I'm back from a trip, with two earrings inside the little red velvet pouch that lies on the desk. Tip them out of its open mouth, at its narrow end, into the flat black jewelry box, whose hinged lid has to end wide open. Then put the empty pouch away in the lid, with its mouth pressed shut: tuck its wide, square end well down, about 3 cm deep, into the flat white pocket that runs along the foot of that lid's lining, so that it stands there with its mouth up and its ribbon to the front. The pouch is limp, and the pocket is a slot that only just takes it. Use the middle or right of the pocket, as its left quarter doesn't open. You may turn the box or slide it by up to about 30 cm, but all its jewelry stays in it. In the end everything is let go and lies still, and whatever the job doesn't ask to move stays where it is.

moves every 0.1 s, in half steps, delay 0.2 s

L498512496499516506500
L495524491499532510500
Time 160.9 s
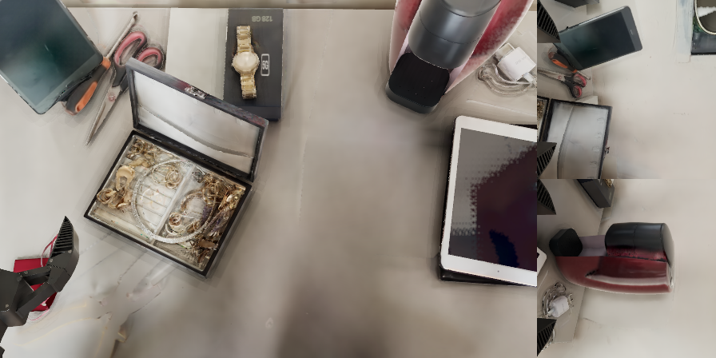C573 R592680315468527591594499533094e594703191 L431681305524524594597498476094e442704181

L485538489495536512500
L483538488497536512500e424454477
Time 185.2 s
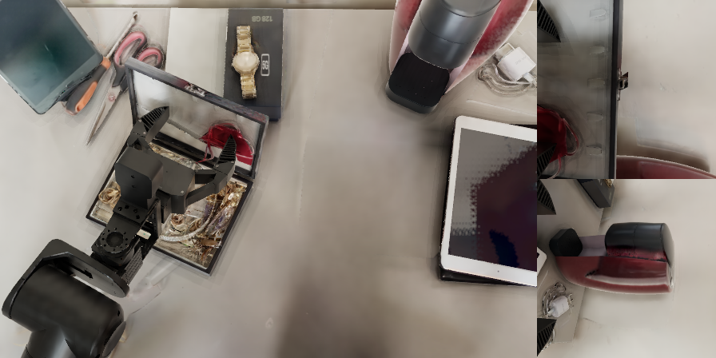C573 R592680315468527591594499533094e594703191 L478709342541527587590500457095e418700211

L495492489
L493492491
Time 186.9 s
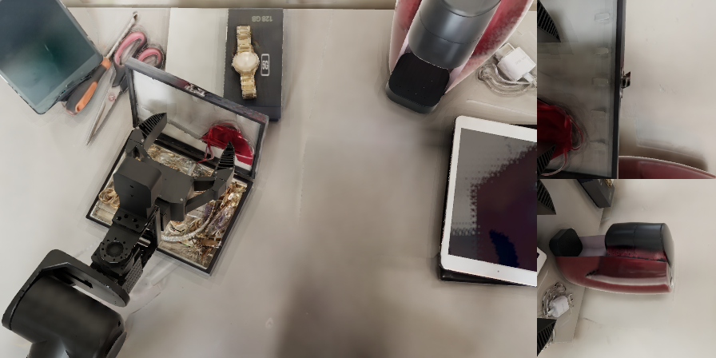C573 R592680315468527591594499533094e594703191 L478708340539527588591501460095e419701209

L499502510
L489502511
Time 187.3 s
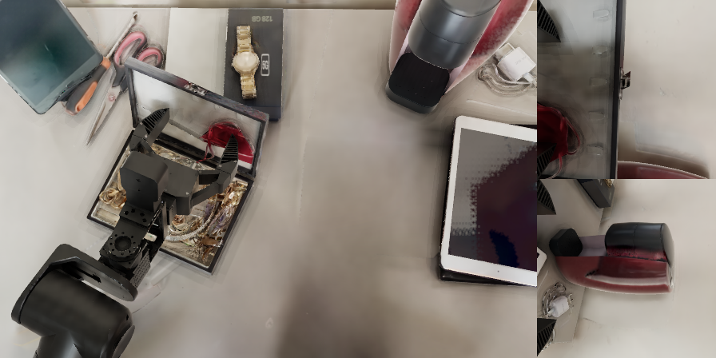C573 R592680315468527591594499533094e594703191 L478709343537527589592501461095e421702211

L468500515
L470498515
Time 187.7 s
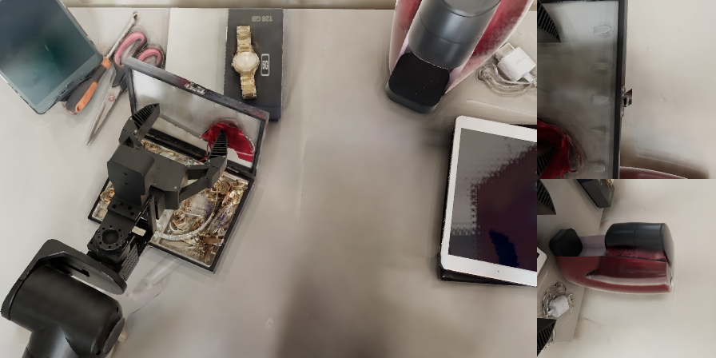C573 R592680315468527591594499533094e594703191 L474710344537527589592501461095e420701211

L489500505
L494498501
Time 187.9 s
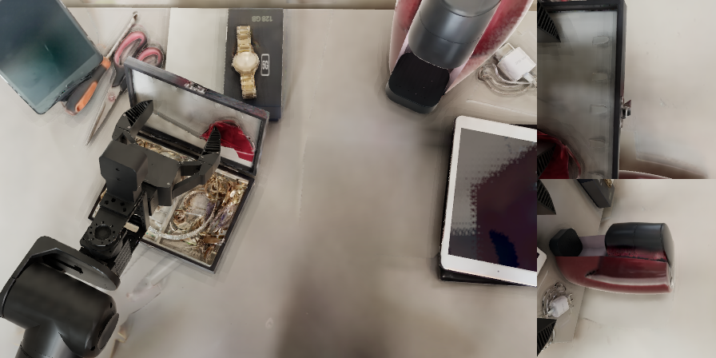C573 R592680315468527591594499533094e594703191 L471709346537527589592501461095e419701212

L492496495
L493494489
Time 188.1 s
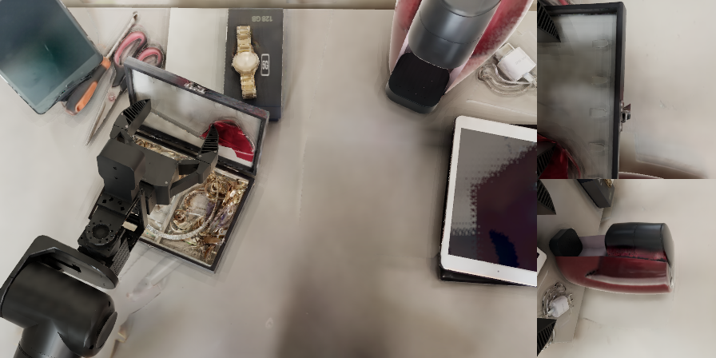C573 R592680315468527591594499533094e594703191 L471709346537527589592501461095e419701212

L495494488
L495496489
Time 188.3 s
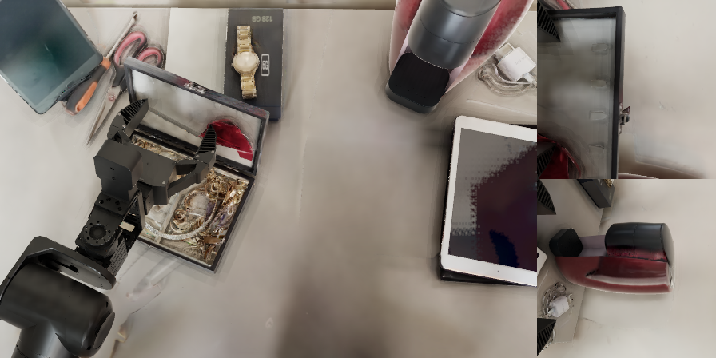C573 R592680315468527591594499533094e594703191 L470709345537527589592501461095e418700211

L493496489
L493496489
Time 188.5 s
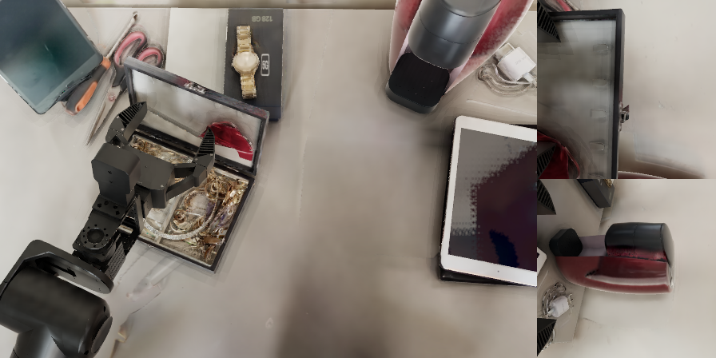C573 R592680315468527591594499533094e594703191 L470708344537527589592501461095e418700210

L495496491
L496498496
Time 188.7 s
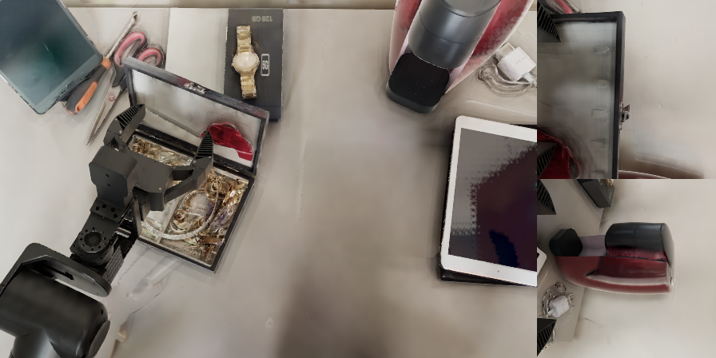C573 R592680315468527591594499533094e594703191 L469708343537527589592501461095e417700209

hold
hold
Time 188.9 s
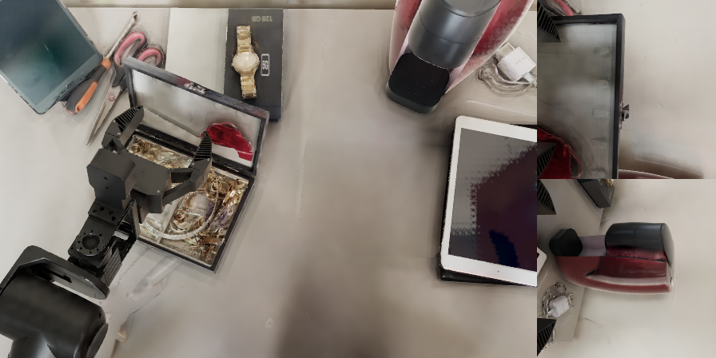C573 R592680315468527591594499533094e594703191 L469707342537527589592501461095e417699208

hold
hold
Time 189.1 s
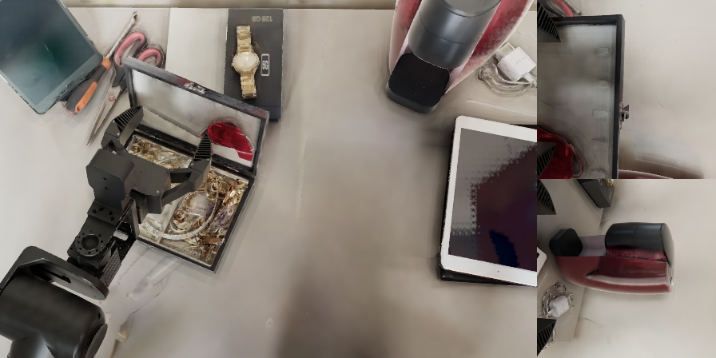C573 R592680315468527591594499533094e594703191 L469707342537527589592501461095e417699208

hold
L494478479492506503500
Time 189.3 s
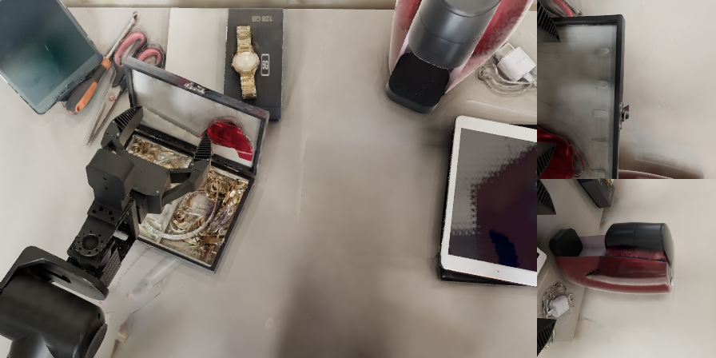C573 R592680315468527591594499533094e594703191 L469707342537527589592501461095e416699208

L488454457485514507500
L482432452487516509500
L482436452487516509500
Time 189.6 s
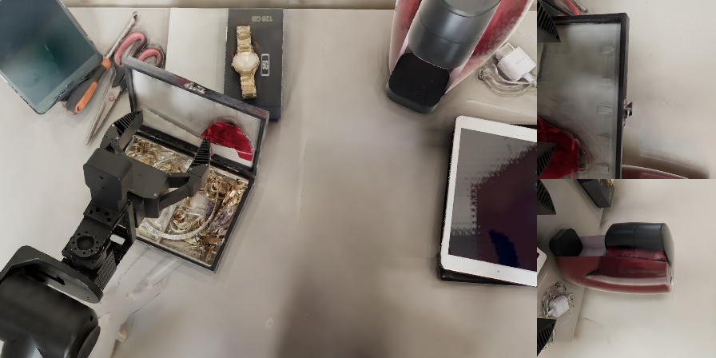C573 R592680315468527591594499533094e594703191 L469706339540532586591499458095e414697208

L488456475493510505500
L490478497
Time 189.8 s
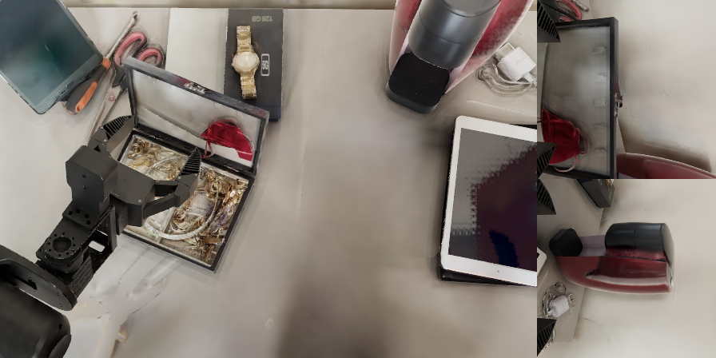C573 R592680315468527591594499533094e594703191 L467699332545539580587499451095e408693209

hold
hold
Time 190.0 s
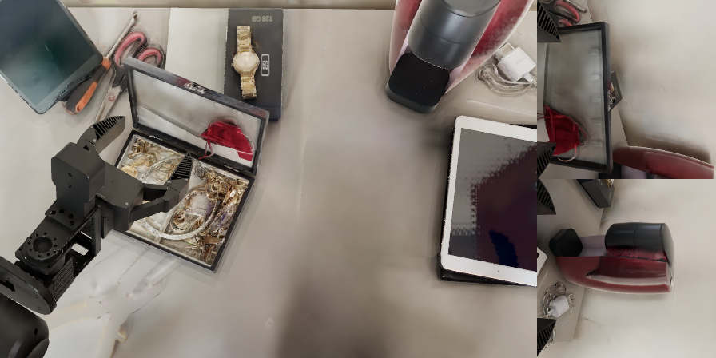C573 R592680315468527591594499533094e594703191 L466696332545540580587500450095e407691210

hold
hold
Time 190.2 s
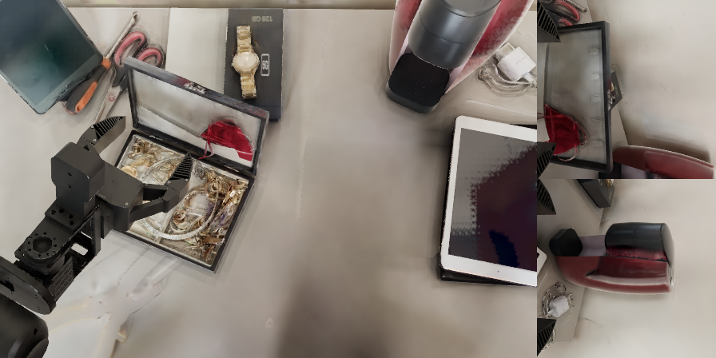C573 R592680315468527591594499533094e594703191 L466696332545540580587500450095e407691210

hold
hold
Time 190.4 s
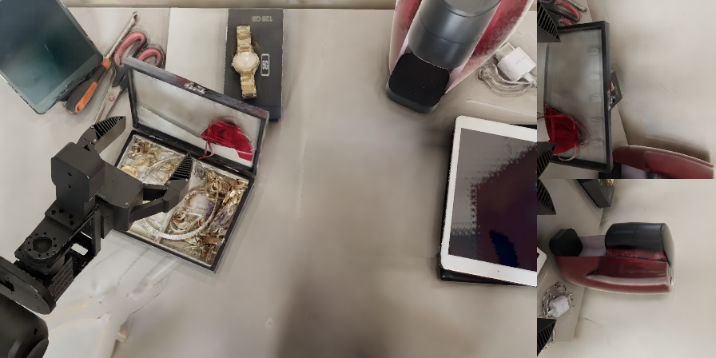C573 R592680315468527591594499533094e594703191 L466696332546540580587500450095e407691210

hold
hold
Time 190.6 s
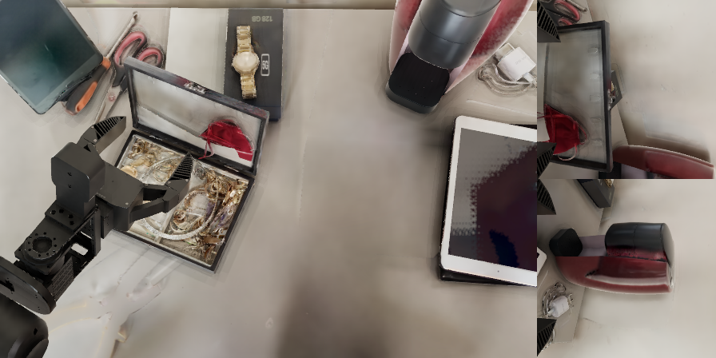C573 R592680315468527591594499533094e594703191 L466696332546540580587500450095e407691210

hold
hold
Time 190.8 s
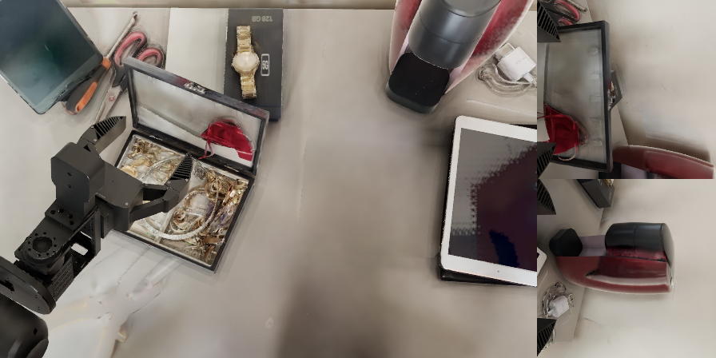C573 R592680315468527591594499533094e594703191 L466696332546540580587500450095e407691210

hold
hold
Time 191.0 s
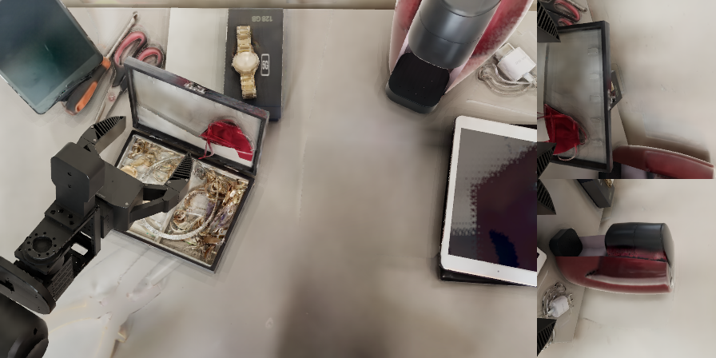C573 R592680315468527591594499533094e594703191 L466696332546540580587500450095e407691210

hold
hold
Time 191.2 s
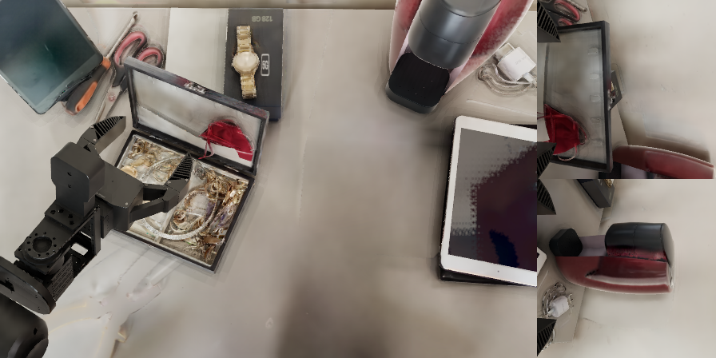C573 R592680315468527591594499533094e594703191 L466696332546540580587500450095e407691210

done
